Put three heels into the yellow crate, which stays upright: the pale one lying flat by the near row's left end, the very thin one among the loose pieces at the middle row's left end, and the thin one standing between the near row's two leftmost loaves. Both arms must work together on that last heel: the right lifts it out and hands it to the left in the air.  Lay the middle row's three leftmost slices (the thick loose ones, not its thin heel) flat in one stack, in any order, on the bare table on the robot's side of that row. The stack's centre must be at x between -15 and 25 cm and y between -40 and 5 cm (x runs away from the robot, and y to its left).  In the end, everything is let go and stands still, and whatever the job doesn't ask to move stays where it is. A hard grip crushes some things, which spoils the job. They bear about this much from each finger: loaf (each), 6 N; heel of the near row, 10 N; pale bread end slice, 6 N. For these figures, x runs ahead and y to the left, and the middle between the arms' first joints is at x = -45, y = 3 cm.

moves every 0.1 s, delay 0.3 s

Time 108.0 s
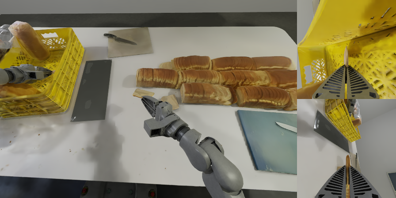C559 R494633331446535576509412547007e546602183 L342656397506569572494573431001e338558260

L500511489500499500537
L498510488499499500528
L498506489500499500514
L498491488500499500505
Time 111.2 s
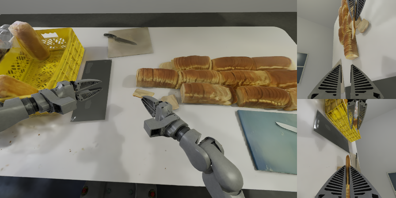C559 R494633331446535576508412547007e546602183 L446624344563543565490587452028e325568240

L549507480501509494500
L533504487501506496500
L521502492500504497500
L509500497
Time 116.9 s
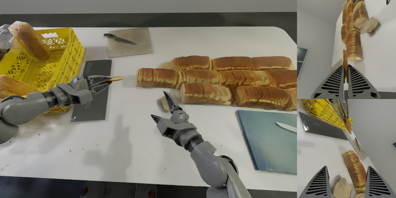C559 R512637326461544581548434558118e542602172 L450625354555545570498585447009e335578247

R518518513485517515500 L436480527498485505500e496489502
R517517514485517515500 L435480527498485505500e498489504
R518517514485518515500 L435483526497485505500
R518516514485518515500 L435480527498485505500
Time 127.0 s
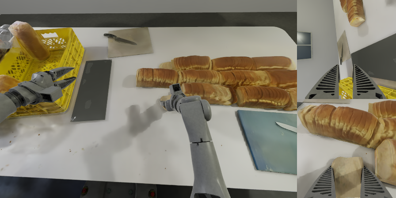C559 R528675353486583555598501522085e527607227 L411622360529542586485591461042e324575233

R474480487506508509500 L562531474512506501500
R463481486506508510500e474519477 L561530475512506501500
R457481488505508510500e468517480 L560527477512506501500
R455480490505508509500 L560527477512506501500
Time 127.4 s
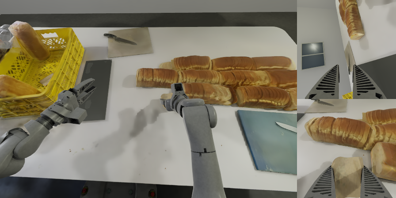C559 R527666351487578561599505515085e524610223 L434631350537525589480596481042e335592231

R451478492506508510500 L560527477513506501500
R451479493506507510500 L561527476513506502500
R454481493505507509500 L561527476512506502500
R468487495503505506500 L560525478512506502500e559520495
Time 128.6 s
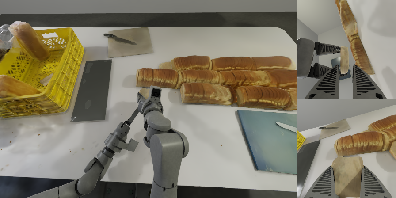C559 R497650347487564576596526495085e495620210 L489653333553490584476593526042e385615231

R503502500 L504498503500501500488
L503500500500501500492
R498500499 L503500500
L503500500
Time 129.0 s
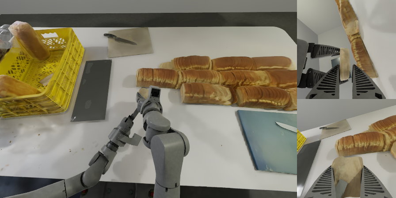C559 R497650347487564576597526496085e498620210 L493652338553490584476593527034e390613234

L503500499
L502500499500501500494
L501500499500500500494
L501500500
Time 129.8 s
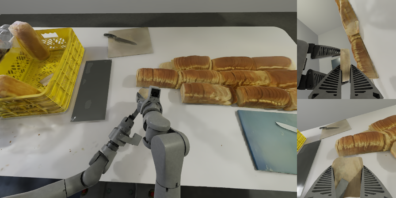C559 R496650347486564576596526496085e498620210 L493652338554490584476593527024e390612234

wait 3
R500501500500500500531
R500500500500500500531
R500500500500500500518
hold
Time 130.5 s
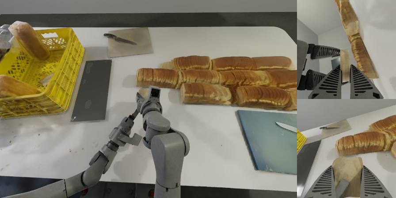C559 R496650347486564576596526496091e498620210 L493652338554490584476593527024e390612234

hold
hold
hold
R502495495502500500500
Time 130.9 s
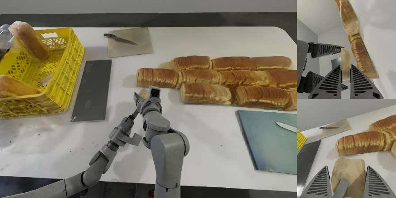C559 R496650347486564576596526496114e499620209 L493652338554490584476593527024e390612234

R503491490503501500500
R505485482506502500500
R508480477508502500500e515504458
R508485478506502500500e517502461 L493499497
R510491482504502499500 L487497493
R507495491502502499500 L473496486
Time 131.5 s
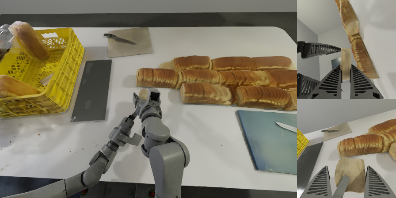C559 R496645342486559580596526497114e499621202 L493652338554490584476593527024e389613234

R505498497 L462494481
R505499500e508499497 L454494478
R504499500e511499497 L453494477
R503501500 L450491485497499500500
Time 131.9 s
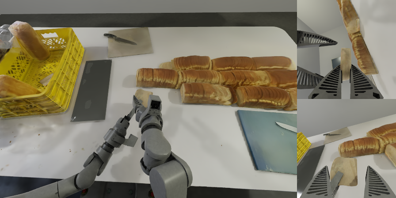C559 R497641336488555583596526497114e503621192 L487649336554489584477593527024e380614232

L449488493495497499500
R499505505500500499460 L447484507491494497500
R496508510501500498460 L447482517488492496500
R494510518501501496460 L446476527486490496500
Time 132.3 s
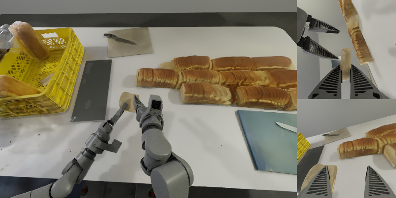C559 R498641336489555583597526496114e505621192 L466644330552492585477594523024e359611226

R493512522501502496460 L446474532484489495500e470481496
R495513525501502495463 L446471534484489494500e475481499
R496513525501502495486 L450474531484490494500
R496513525501502495500 L451474532484490494500
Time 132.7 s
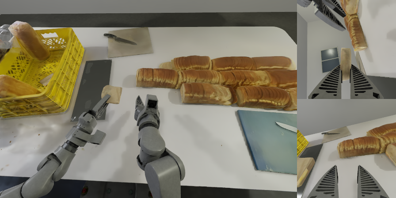C559 R495646340491555583597522496051e504621193 L447638340541505591480598504024e346605224

R496513525501503495500 L448468536485489495500
R495513525502503495500 L448467537485489495500
R495512525502502495500 L447465538485488494500
R496513525501502495500 L447465539485488494500
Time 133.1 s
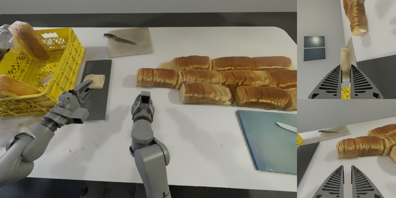C559 R492653349497556583599515494024e502621199 L426629354527526593489596476024e338597228

R496512525501503495500 L447464539485488495500
R495512525501503495500 L443467534486490496500
R495512525501502495500 L440469529487491497500e495466524
R497509522501502496500 L436480516488493501500e488466512
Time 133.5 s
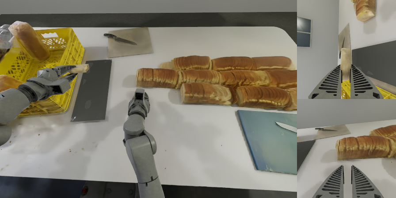C559 R489660358502556583599508492024e499621205 L406619369515547587501588452024e335587238

R499506518501502497500 L435486506488496502500
R501502511 L429491499488497504500
R503498505 L426494496489498505500
R504497502 L429499494489498505500
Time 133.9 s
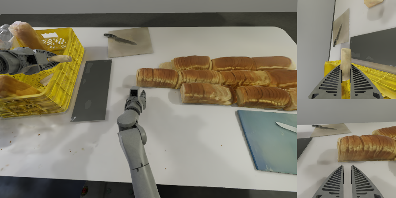C559 R486667366507555583599502490024e495619213 L379612378506566575509574434024e331573246

R504497502 L431501494489498505500e487462496
R504497502 L444510496491499504500e491468499
R504497502 L449510501495498504500
R503498501 L469527504497499503500
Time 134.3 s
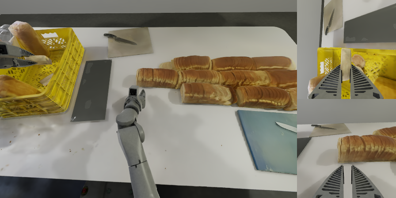C559 R486667367508555583599501490024e494619214 L356613377501577564507564423024e326563245

L485541505497500501500
L495552506
L498556507e508512507
L501557506e509514508
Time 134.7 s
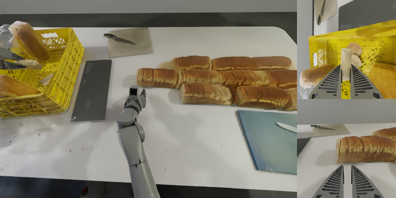C559 R487666367509555583599501489024e495619214 L339623378496581558507558419024e326557246

L500551507
L501544506
L502539504
L502528503
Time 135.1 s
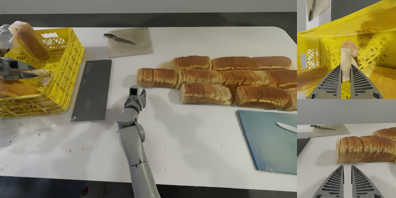C559 R487666367509555583599501489024e495619214 L338642381496582558507558419024e329562249

L502521501
L501511500
L501505499
L501502500
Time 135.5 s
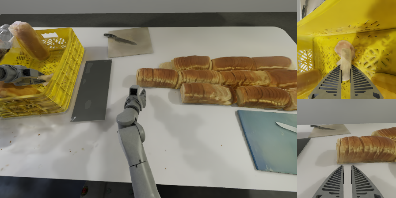C559 R487666367509555583599501489024e495619214 L338655383496582557507557418024e333566252

L501502500
hold
hold
hold
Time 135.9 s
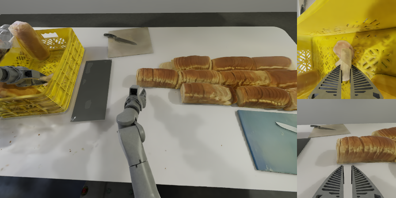C559 R487666367509555583599501489024e495619214 L338657383496582557506557418024e333567253

R500503506 L501504496500500500540
R499506511 L501507493500500500540
R498508517 L500509490500500500540
R498509520 L499509490501499500536
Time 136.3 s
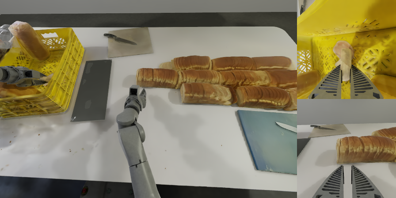C559 R487666368509555583599501489024e494618216 L339658383496582557506557418039e333567252

R499509522 L499507489500499500526
R498509522 L500505488500499499512
R498506520 L500489487
R498504519 L499476486
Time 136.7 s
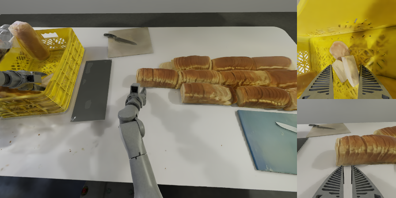C559 R487670374509555583599501489024e493617220 L339661380496582558505558418085e332568249

R498502516 L498459488
R497500513 L498448490
R494499509 L498437493
R491499507 L498430496
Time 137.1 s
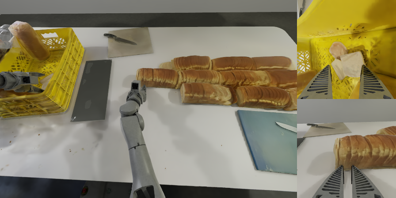C559 R487673381509555583599501488024e491614227 L340655375496582558505558418091e327567245

R490500506 L505432496502500500500
R490500506 L512436495503501500500
R491499505 L526450491505502499500
R492499505 L536460489507503499500
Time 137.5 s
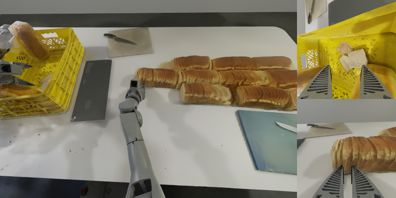C559 R485673384509555583599501488024e489612231 L340632371496582557505557418091e323559241

R496499503 L550478483508505498500
R498500502 L558487481510506498500
R500500500 L556496480509505499500
L551499481507505499500
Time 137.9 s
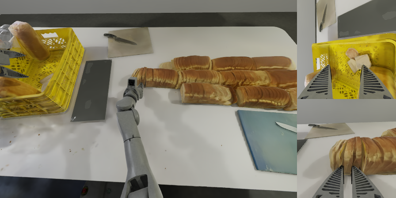C559 R482673386508555583599502489024e487610233 L352613368500577564502564423091e320554237

L534497488505503499500
L521497492504502499500
L509498497
L502499498
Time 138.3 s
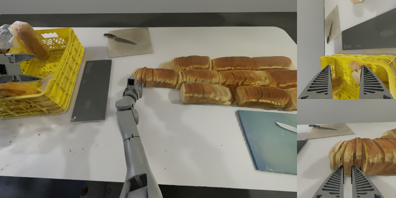C559 R482673387508554583599502489024e487610233 L372610360506569572498573431091e318557232

L498498500
L498498500
L498498501
L498498501
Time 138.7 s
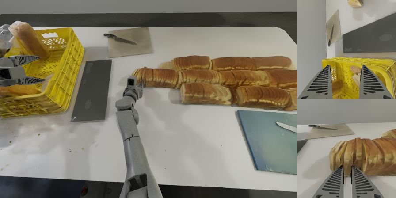C559 R482673387509554584599501489024e487610233 L376610359508567574497574433091e318558232

L498498500
L499498500
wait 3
R499499494
R499499489
R499500485500501500540
R500501483500501500540
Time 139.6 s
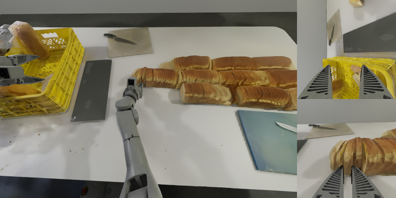C559 R481672386509554584599501489024e487611232 L376609359508566575498575434091e318558232

R498501489500500500540
R498502496500500500537
R497501500500500500527
R496500500500500500511
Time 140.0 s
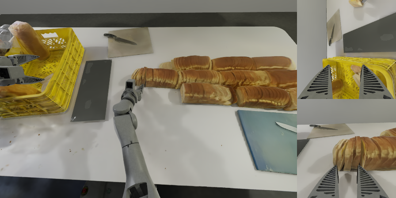C559 R480672381509554584599501488064e487613228 L376609359508566575498575434091e318558232

R496497503
R496497505
R498494512
R500492518
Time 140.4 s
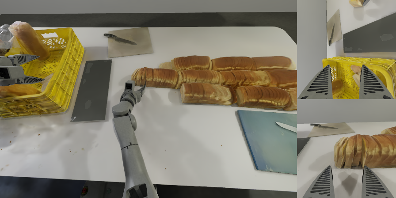C559 R479673380509555583599501488095e487613228 L376609359508566574498575434091e318558232

R500490521
R500490522
R500491522501502500500
R499491523501503500500
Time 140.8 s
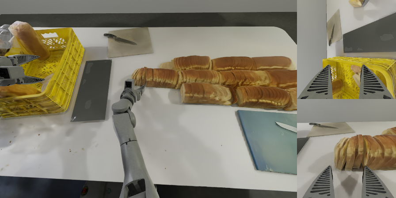C559 R479673383510555583599500488095e486611231 L376609359508566574498575434091e318558232

R499491521502504501500
R500491519502504501500
R501492513501502501461
R502492508501501501461
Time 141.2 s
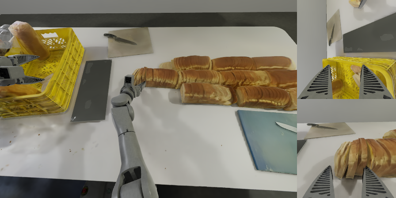C559 R479673391512555582599500485095e483605239 L376609359508566574498575434091e318558232

R502494505501501501478
R502496503
R502495504
R502495504
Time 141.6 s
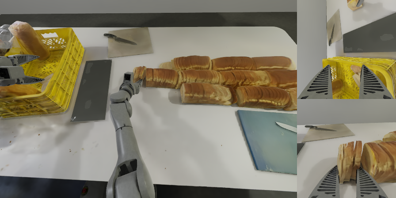C559 R479672393513555582599500484053e481602242 L376609359508566574498575434091e318558232

R501496503
R501498501
R500499501501500500495
R500500500500500500495
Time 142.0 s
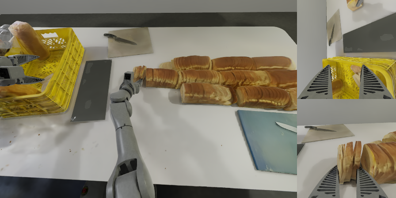C559 R479671394513555583599501483054e481602242 L376609359508566574498575434091e318558232

hold
hold
hold
hold
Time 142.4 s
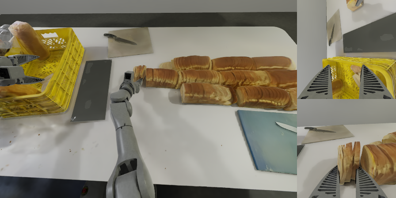C559 R479670394514554583599501483050e481602242 L376609359508566574498575434091e318558232

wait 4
R500500500500500500505
R500500500500500500505
hold
hold
hold
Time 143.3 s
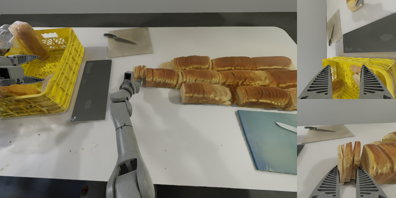C559 R479671394513555583599501483053e481602242 L376609359508566574498575434091e318558232

hold
R500500500500500500495
R500500500500500500495
hold
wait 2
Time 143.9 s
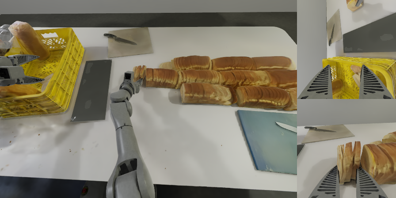C559 R479671394513555583599501483050e481602242 L376609359508566574498575434091e318558232

hold
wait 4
R500500500500500500522
R500500500500500500522
R500500500500500500513
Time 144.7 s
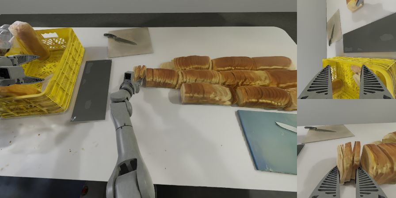C559 R479671394513555583599501483050e481602242 L376609359508566574498575434091e318558232

hold
hold
hold
hold
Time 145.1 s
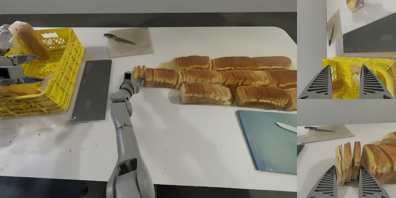C559 R479671394513555583599501483070e481602243 L376609359508566574498575434091e318558232

R500500504
R501500507
R500497510
R500496511
R499496508501500500486
R499496505501500500486
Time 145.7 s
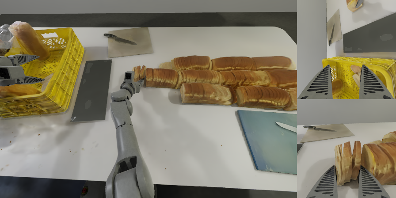C559 R480672395514555582599500483070e480600244 L376609359508566574498575434091e318558232

R498497503501500500493
R499497502
R499497502
R499497502
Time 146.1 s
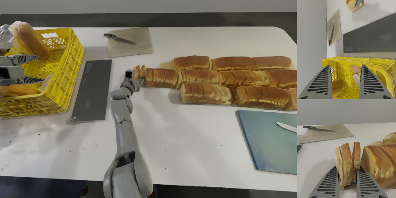C559 R480671397514555582599501483055e479598247 L376609359508566574498575434091e318558232

R500499501501499500495
R500499501501499500495
hold
hold
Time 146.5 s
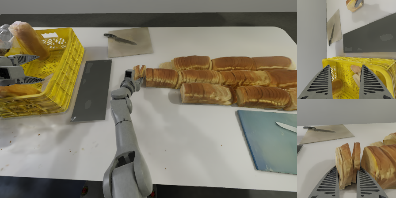C559 R480671397514555583599501483055e479598247 L376609359508566574498575434091e318558232

R500502499
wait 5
R499496495
R498492490
R497491481
R497491475
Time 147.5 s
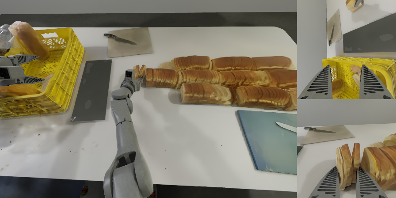C559 R480670398513554583599501484052e480599246 L376609359508566574498575434091e318558232

R497491467499499498500
R498491462499498496500
R501497464501493487500
R505502469503488479500
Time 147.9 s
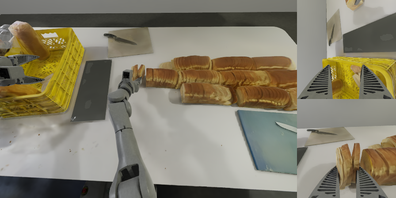C559 R478664391513553584599500484052e483606237 L376609359508566574498575434091e318558232

R510505472504485473500
R511504474505484471500
R512505475505484471500
R513504476505485471500
